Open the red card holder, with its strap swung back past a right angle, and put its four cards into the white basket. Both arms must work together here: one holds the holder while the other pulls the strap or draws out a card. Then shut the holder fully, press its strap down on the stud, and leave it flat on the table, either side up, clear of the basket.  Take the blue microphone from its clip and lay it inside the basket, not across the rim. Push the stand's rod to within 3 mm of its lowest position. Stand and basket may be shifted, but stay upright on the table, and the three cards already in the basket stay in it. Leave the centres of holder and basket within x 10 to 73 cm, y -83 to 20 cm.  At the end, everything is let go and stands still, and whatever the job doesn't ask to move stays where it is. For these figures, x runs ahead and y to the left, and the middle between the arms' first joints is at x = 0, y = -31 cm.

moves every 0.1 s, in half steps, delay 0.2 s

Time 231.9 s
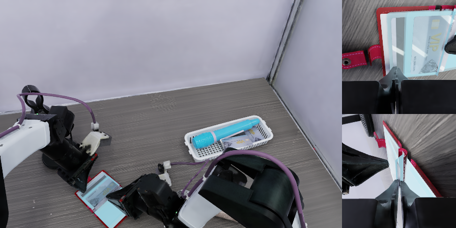C547 R456682341430544556534590472002 L438682347537593505572474436000

R514492482 L493528492493500503500
R511492488 L493528492493500503500
R511492488 L493528492493500503500
R511492488 L493528492493500503500
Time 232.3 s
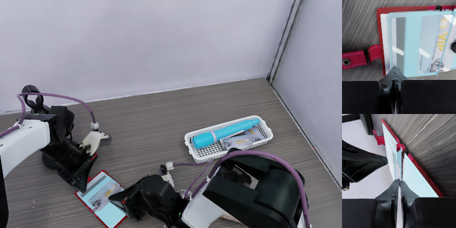C547 R457682340430545556534589472002 L438682347537593505572474436000

R509492488 L493528492495500503500
R508494491 L493528492493500503500
R503494495 L493528492495500503500
R500496498 L493528492493500503500
L493528492493500503500
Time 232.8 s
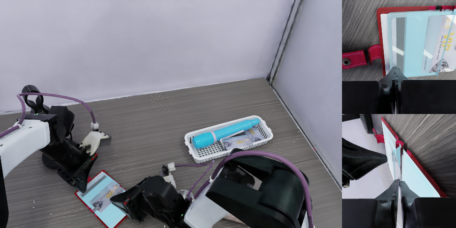C547 R459681339430545556535589471002 L438682347537593505572474436000

L493528492495500503500
L493528492495500503500
R498496500 L493528492495500503500
L493528492493500503500
L493528492493500503500
L493528492495500503500
L493528492495500503500
L493528492495500503500
L493528492493500503500
R513486486 L493528492495500503500
R528474473 L493528492495500503500
R546464467 L493528492493500503500
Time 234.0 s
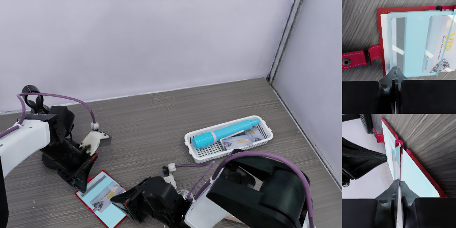C547 R459681339431545556535589472002 L438682347537593505572474436000

R551458472498502500499 L493528492495500503500
R560456494496506499499 L493528492493500503500
R569456514493510496499 L493528492495500503500
R553472519493510496499 L493528492495500503500
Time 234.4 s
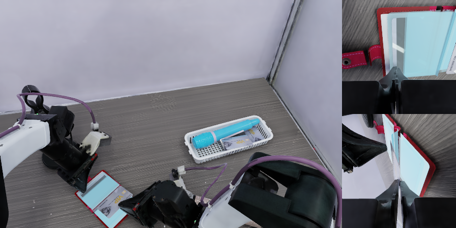C547 R466676333431546556536589471001 L438682347537593505573474436000

R559482533487512493499 L495520495
R560492535484510490499 L497512495498500502500
R574496538480512490499 L498504498
R579486543480512490499 L500488498500500500514
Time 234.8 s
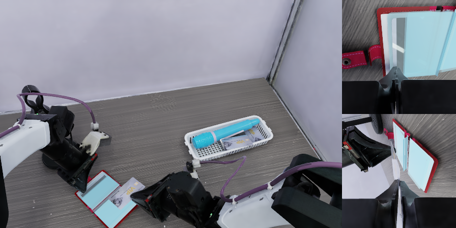C547 R475669336435548559536588468001 L438682347537593505573474436000

R578486539478510489499 L500474498500500500508
R576492536476510489499 L500460498500500500507
R548498522482504490499 L497462504
R543492527483504492499 L499456504504500503510
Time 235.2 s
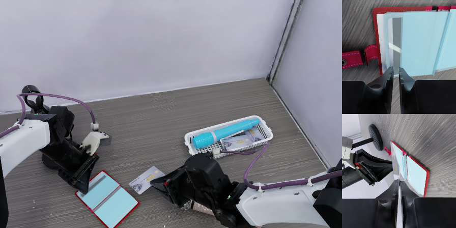C547 R488665344443555561536583458001 L439682346538592504573472437009

R544480536485502493499 L501448504504500501510
R555468548487506493499 L504442503506502499507
R567462559487510493499 L507444504506500499515
R565466552487508493499 L508448500506500499514
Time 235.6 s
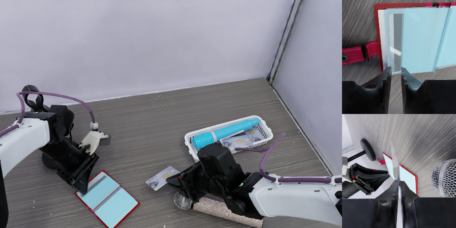C547 R498667347451565558538576447001 L438681346537593503573473437016

R565474548483506492499 L512448500509500498510
R567482549484506490499 L512450500511500498515
R567482549484506490499 L513450499511500498515
R567486549484506490499 L513452495509498498510
